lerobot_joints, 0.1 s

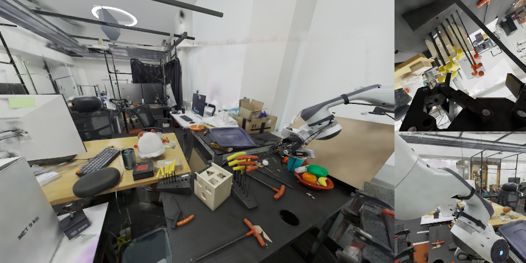R joints -91 70 51 -113 12 127 -100, 499 -139 227, 31 88 -36, -75 46 47, 86. Camera 324 529 564, 71 -61 -35, -65 -76 1
{"j1.pos": -91.0, "j2.pos": 70.3, "j3.pos": 51.0, "j4.pos": -112.6, "j5.pos": 11.7, "j6.pos": 127.2, "j7.pos": -100.0, "grip.pos": 100}

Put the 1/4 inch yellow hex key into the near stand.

{"done": true}
